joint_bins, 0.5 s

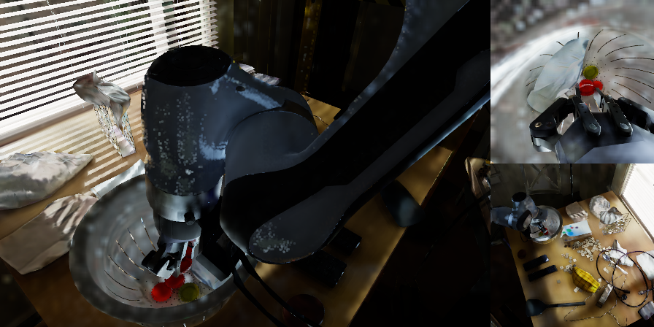R joints 35 39 -16 -105 7 151 32, 650 215 76, 18 -4 -98, 24 97 0, 33. Camera 477 476 529, 19 -74 -65, -97 -26 1

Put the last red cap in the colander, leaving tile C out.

126 134 130 129 129 133 127 0
